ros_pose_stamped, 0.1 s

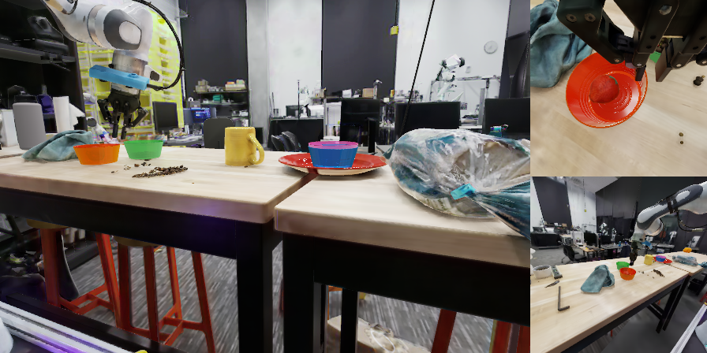R 494 173 81, -9 24 -97, 43 -87 -26, 21. Camera -183 -552 144, 91 37 -21, 38 -93 -1
pose: {position: {x: 0.4941, y: 0.1725, z: 0.0808}, orientation: {x: -0.966, y: -0.225, z: 0.019, w: 0.128}}
gripper: {position: 0.0208}

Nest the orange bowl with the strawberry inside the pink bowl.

pose: {position: {x: 0.4932, y: 0.1775, z: 0.0575}, orientation: {x: -0.966, y: -0.223, z: 0.013, w: 0.127}}
